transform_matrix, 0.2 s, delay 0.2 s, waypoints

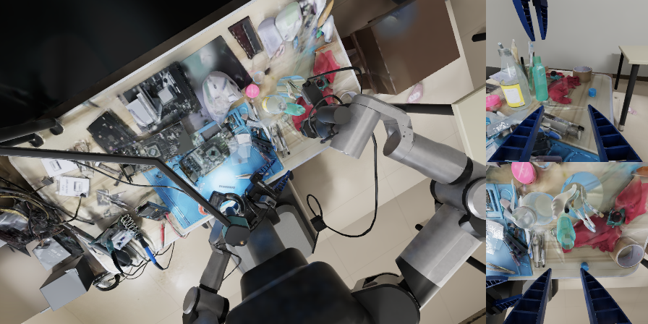R 332 -346 197, -6 -2 -100, 0 -100 2, 39. L 208 -204 100, 34 -94 -3, -94 -34 0, 61. Camera 582 -104 1003, -30 0 -95, -49 -86 15
right matrix: 0.998 -0.001 -0.060 0.332 -0.002 -1.000 -0.019 -0.346 -0.060 0.019 -0.998 0.197; gripper: 0.039
left matrix: 0.013 -0.940 0.342 0.208 -0.032 -0.342 -0.939 -0.204 0.999 0.001 -0.035 0.100; gripper: 0.061

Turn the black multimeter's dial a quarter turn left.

right matrix: 0.998 0.000 -0.056 0.329 -0.001 -1.000 -0.021 -0.347 -0.056 0.021 -0.998 0.204; gripper: 0.040
left matrix: 0.010 -0.941 0.338 0.208 -0.032 -0.338 -0.940 -0.203 0.999 -0.001 -0.033 0.099; gripper: 0.062
